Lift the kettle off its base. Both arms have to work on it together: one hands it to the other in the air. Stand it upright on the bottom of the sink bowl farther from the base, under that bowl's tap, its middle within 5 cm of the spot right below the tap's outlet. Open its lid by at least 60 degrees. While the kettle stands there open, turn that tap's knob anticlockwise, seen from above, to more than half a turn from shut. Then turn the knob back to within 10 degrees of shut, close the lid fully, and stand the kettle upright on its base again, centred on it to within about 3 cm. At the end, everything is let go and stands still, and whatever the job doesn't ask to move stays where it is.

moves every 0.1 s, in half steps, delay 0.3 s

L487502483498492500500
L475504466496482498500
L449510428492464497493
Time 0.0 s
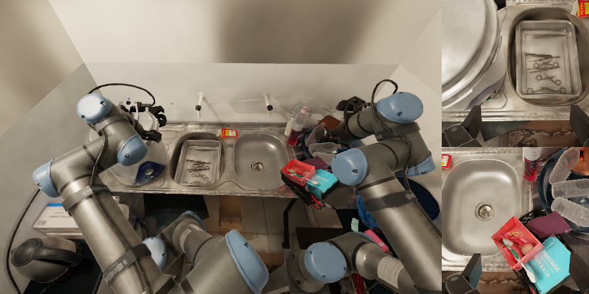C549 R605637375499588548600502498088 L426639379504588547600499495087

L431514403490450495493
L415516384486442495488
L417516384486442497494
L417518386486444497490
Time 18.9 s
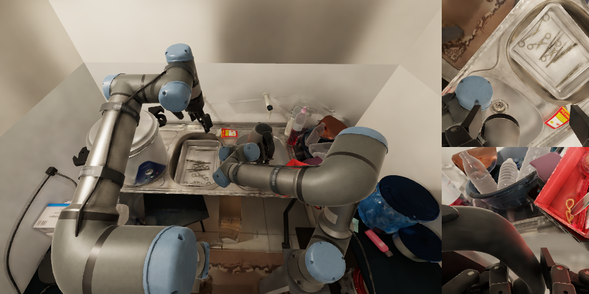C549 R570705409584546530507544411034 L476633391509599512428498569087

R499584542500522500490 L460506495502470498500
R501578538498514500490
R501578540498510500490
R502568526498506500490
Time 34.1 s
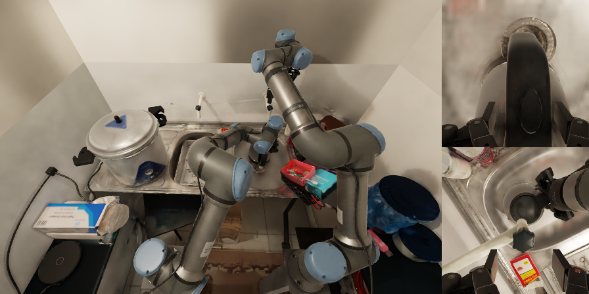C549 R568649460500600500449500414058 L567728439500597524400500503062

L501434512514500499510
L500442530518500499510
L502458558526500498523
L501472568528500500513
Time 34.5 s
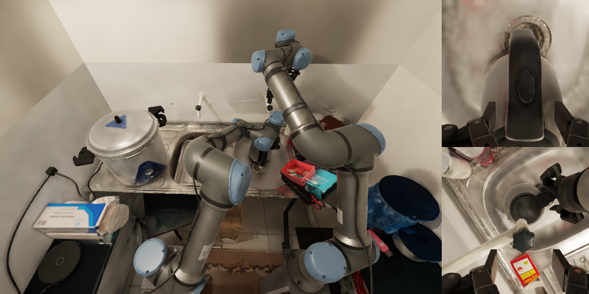C549 R568649460500600500449500414058 L567717437501596527400500503062

L501492570526500500515
L501512562520500501500
L500522554512500501500
L500526554510500501500
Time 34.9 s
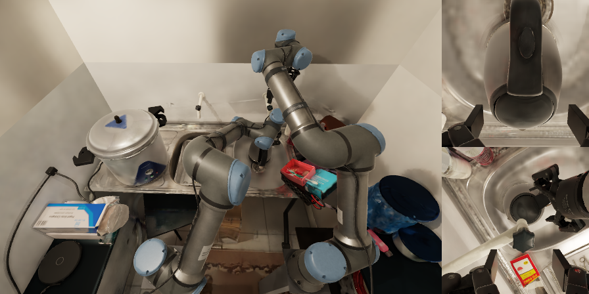C549 R568649460500600500449500414058 L567709447501591541400500503085

L499518534506500500500
L499512516
L498504502
hold
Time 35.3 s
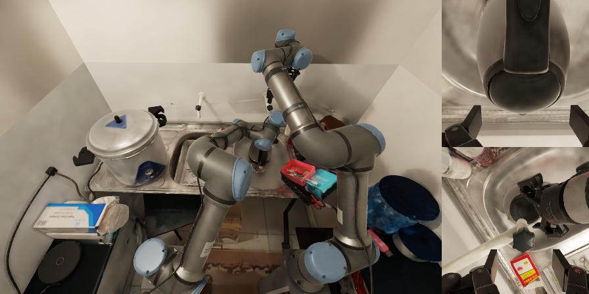C549 R568649460500600500449500414058 L567712457501587549400500503087

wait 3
R500526500 L500510500
R500550500 L502518500
R502564498500502500500 L502524500500502502500
R502552498 L502524500
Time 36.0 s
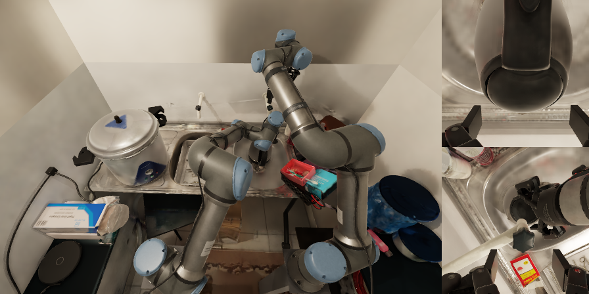C549 R568650460500600500449500414058 L567713458502587550400500503087

R502542498 L500520500
R502536498 L502516498
R502520498 L500510498
R502506498 L500506498
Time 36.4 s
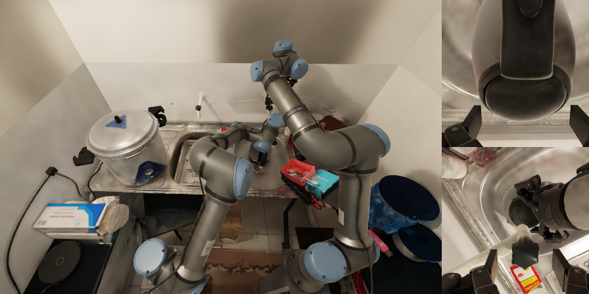C549 R568660460501600499448500415058 L567716458502587550400500504087

R500496500502500502460
R500496500502500502460
R502496500500500500460
R502496500500500500460
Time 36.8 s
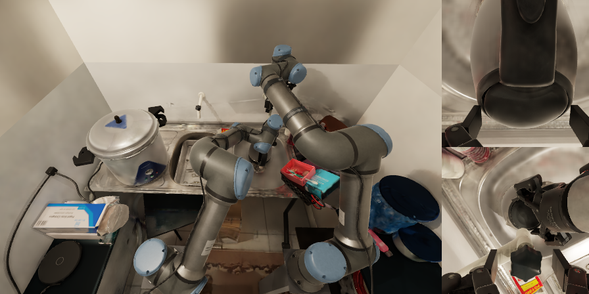C549 R568664460500600499448500415058 L567718458502587550400500504087

R502496500500500500468
R502498500502502500468
R502498500500502500468
hold
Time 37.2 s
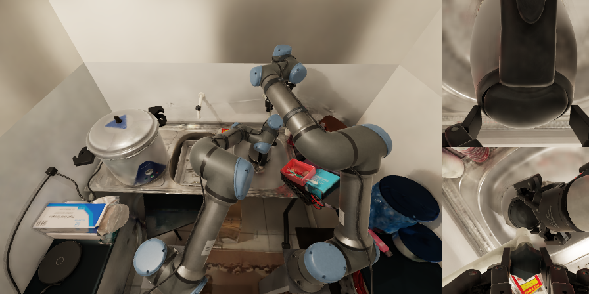C549 R567664460500600499448500414032 L567718458502587550400500504087

hold
hold
hold
hold
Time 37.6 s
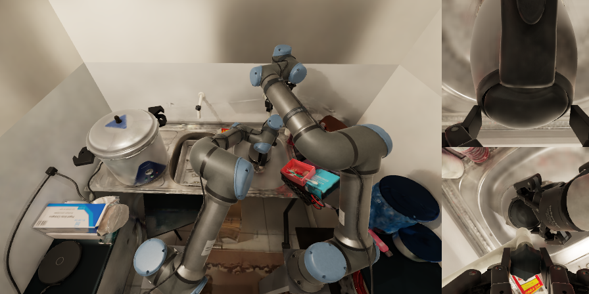C549 R567664460500600499448500415032 L567718458502587550400500504087

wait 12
L500500500500500500484
L500500500500500500484
L500500500500500500486
L500500500500500500490
L500500500500500500490
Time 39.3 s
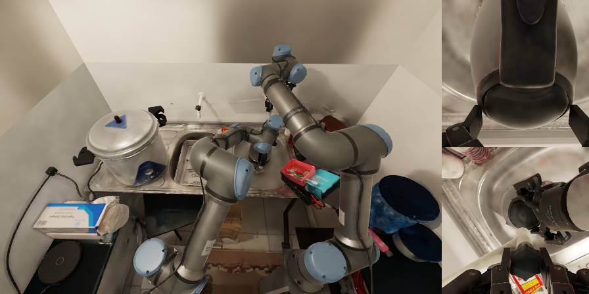C549 R567664460500600499448500415032 L567718458502587550400500504084

L500500500500500500490
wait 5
L500498500
L500496500502500500490
L500494500506500500490
L500492500510500499490
L500490500514500499490
L500484500522500498490
L500480500528500498490
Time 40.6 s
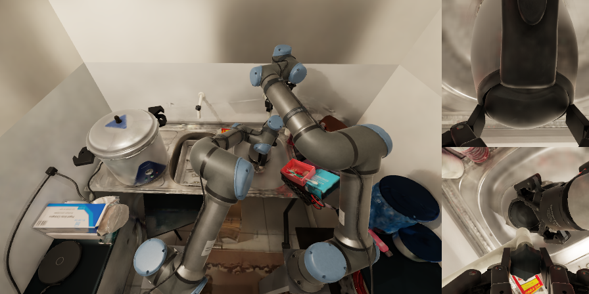C549 R567664460500600499448500415032 L567718458502586552400500504082

L502474500540502497490
L502470500546502499492
L502468496552500498493
L500472494550500498493
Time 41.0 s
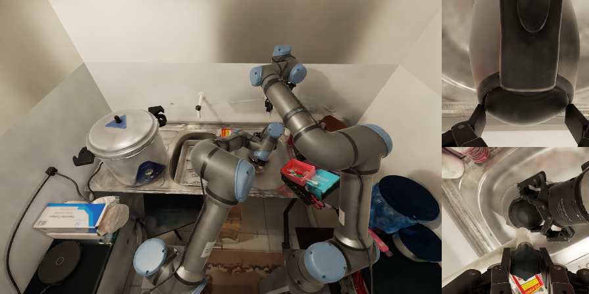C549 R567664460500600499448500415032 L567717458502578563400500504080

L500500500500500500490
L500500500500500500490
L500502500494498500490
L500488498514500499490
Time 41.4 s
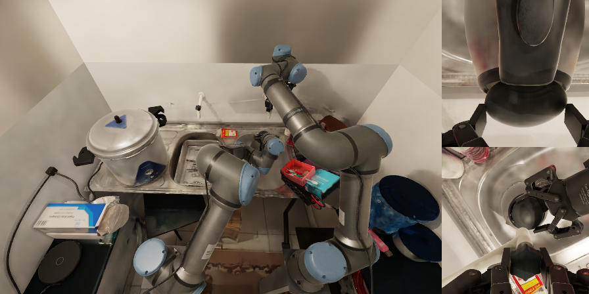C549 R567664460500600499448500415032 L567712457503557582400500504079

L500496500
L500490500508500497490
L500482500516500497490
L502482502514500497514
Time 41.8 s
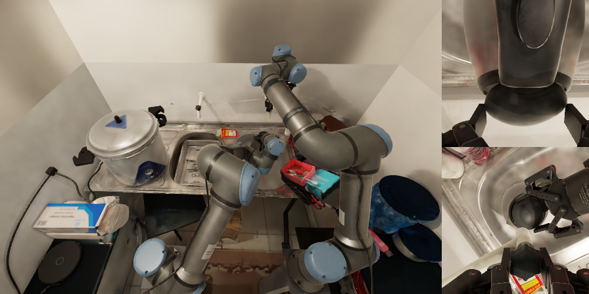C549 R567664460500600499448500415032 L567713457503558581400499504079

L502490502506500500508
L502494502502500500508
L500496500
hold
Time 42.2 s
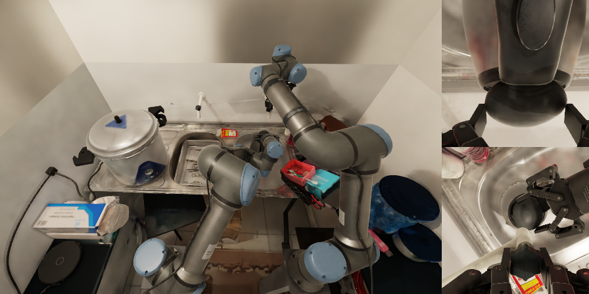C549 R567664460500600499448500415032 L567711457504553585400500504083

hold
hold
hold
hold
